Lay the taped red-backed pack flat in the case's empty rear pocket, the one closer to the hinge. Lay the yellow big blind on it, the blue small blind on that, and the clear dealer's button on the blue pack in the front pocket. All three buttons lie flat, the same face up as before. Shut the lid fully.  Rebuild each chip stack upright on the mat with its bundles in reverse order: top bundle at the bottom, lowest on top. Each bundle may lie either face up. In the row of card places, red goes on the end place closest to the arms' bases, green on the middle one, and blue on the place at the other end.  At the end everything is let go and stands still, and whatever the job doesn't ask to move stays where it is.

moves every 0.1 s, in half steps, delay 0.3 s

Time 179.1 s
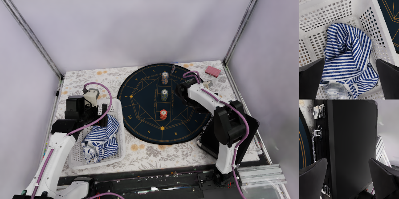C558 R577703357583553515554428455071 L429695349515570570598497482088

done
